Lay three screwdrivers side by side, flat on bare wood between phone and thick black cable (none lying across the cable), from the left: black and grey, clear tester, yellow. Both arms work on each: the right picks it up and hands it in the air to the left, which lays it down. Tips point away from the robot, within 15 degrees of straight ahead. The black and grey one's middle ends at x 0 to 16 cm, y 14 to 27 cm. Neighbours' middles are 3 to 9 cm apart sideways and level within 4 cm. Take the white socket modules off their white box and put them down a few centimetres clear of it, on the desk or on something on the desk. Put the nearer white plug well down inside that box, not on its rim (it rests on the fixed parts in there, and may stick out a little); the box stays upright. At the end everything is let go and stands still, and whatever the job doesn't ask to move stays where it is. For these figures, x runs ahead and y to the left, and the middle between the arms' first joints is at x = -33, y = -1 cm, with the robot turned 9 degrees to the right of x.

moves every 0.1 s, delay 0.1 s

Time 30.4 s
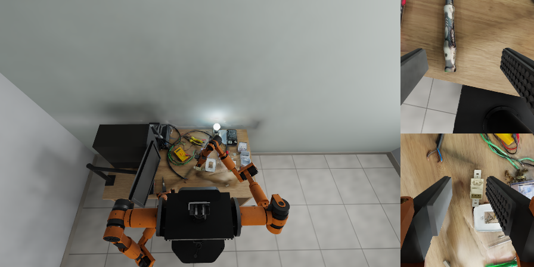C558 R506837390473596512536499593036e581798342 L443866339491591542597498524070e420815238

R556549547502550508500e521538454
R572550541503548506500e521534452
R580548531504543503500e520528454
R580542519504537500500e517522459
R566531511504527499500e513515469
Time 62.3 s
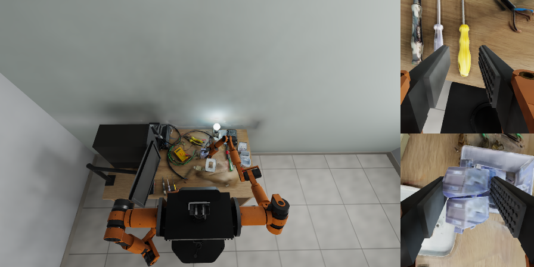C558 R520869419460591500490495599044e583795347 L459862340491591541597499524030e427817247

R500471501
R501493501
hold
hold
hold
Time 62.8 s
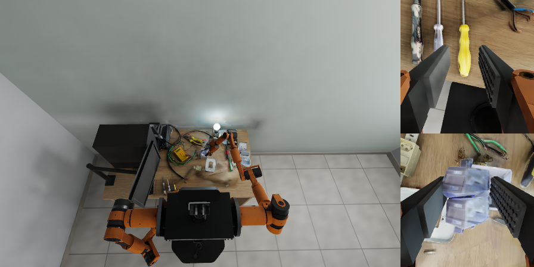C558 R520858419459591501490495599044e585794348 L459862340491591541597499524030e427817247

hold
R503501502500503500490e502502499
R511504508500509500490e507505496
R522508515500517499490e514509494
R532511520500523499490e520512491
R537511522501526500490e524513489
R540510521501528501490e526514487
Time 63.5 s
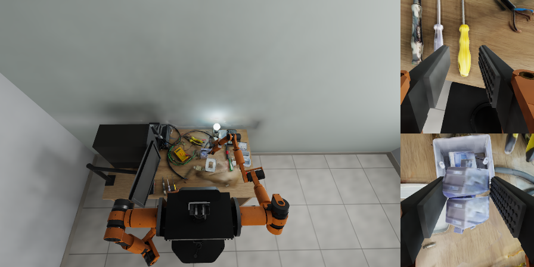C558 R532862428463592515526495597044e591798345 L459862340491591541597499524030e427817247

R540508518501527502490e525513486
R535506514501523502490e522511487
R527504511502517502490e517508490
R517503506501510501490e510505493
R507501501500503500490e504502498
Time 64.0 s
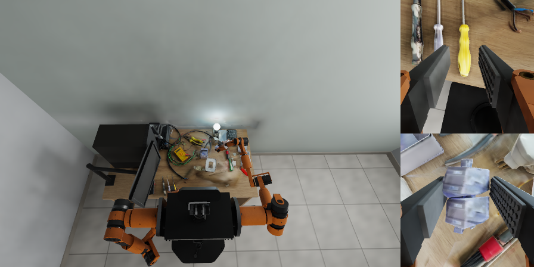C558 R549866435468590530560495580044e601803339 L459862340491591541597499524030e427817247

hold
hold
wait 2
R499514501e497502498
R499541501e493505494
R500545499e493506493
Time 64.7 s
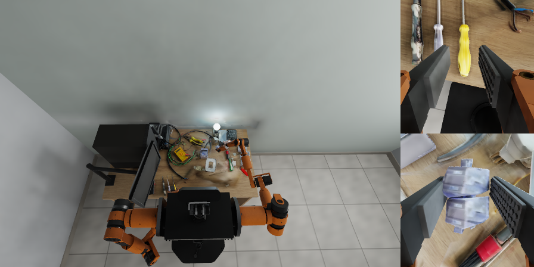C558 R549873436468590531560494580044e601804338 L459862340491591541597499524030e427817247

R501523498e497503496
R500504499
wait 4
R499501500
R500502500
R500503500
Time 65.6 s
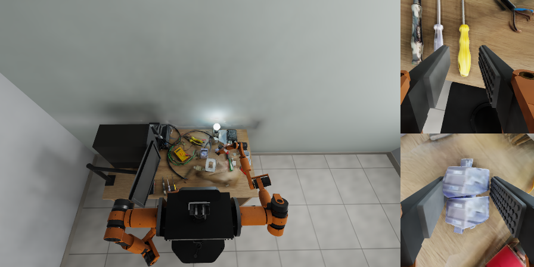C558 R549880435468590530560495580044e600805337 L459862340491591541597499524030e427817247

R500503500
R500502500
R500502500
R500503500
R500503500
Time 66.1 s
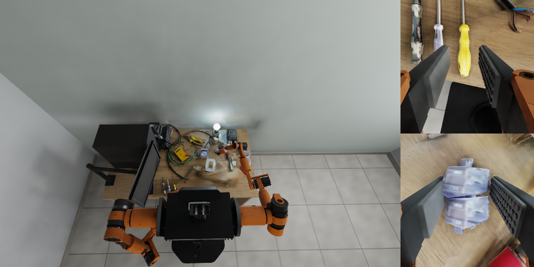C558 R549881435468590530560495580044e600805337 L459862340491591541597499524030e427817247

R500500500
R500500500
hold
hold
R500500500500500500514
R500500500500500500509
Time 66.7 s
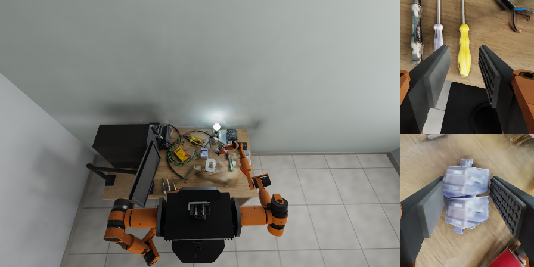C558 R549881436468590530560494580044e600805337 L459862340491591541597499524030e427817247

R500500500500500500507
hold
hold
hold
R500483500
R500465500
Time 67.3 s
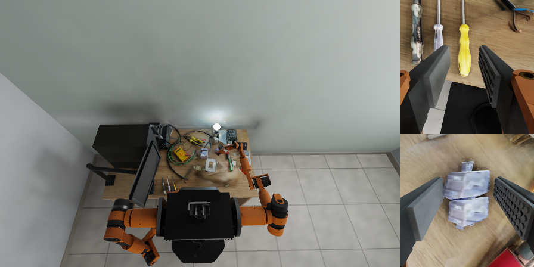C558 R549880435468590530560495580051e600805337 L459862340491591541597499524030e427817247

R501458500
R501455501
R500474501
R500494501
hold
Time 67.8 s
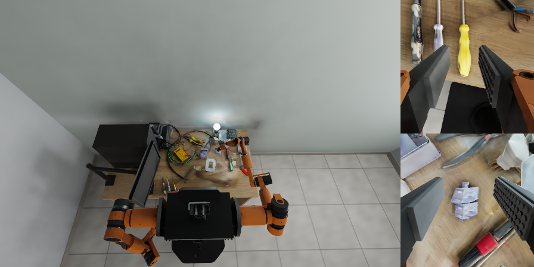C558 R548862436468590530560494580051e602803339 L459862340491591541597499524030e427817247

hold
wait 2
R502500498499501500500e501501499
R506502493498504499500e502503496
R512504487497507498500e504506492
R517505482496510497500e506508489
